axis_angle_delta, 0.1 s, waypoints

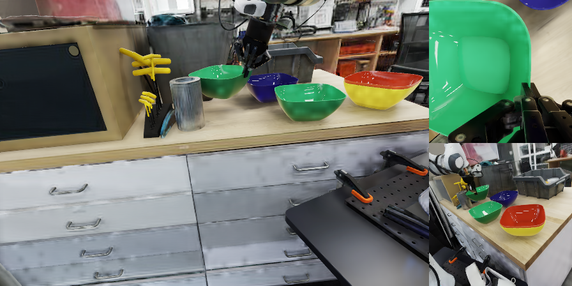R 552 174 149, 33 17 -93, -80 -48 -37, 3. Camera -96 566 300, 82 -33 -47, -41 -91 -8

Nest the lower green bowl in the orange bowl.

position: -2.3 -2.7 5.4; rotation: 0.41 0.83 -0.39 1.7; gripper: 0.0
